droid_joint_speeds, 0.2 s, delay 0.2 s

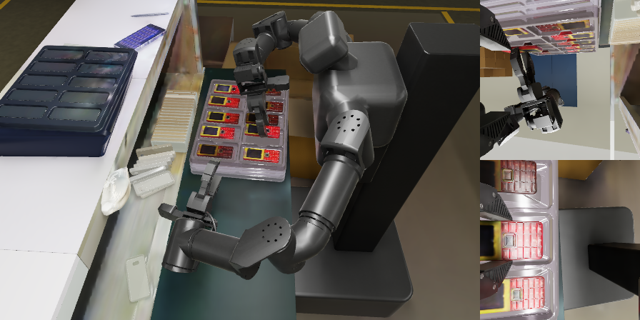R joints -49 -59 63 -137 5 -10 103, 201 -130 116, -25 2 -97, 6 100 1, 55. L joints -73 63 -91 -83 108 65 -68, 348 140 204, -25 -97 5, -1 5 100, 83. Camera 237 817 1032, 4 -65 -76, -100 -6 0

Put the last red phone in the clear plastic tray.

[-0.24, -0.03, 0.38, 0.05, 0.12, -0.03, -0.17, 0.65, 0.00, 0.00, 0.00, 0.00, 0.00, 0.00, 0.00, 0.22]
